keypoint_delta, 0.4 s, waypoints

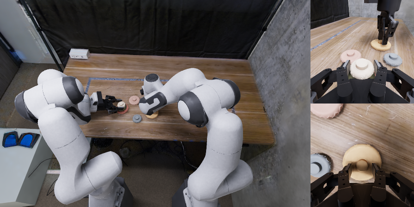R 2 1075 637, 1 100 -1, 91 -1 40, 44. L -204 1052 670, 89 36 27, 29 0 -96, 50. Camera 1114, 2 84 54, 100 -2 0

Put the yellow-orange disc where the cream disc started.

R499507503495499500503500503 L499508503488501539511501462
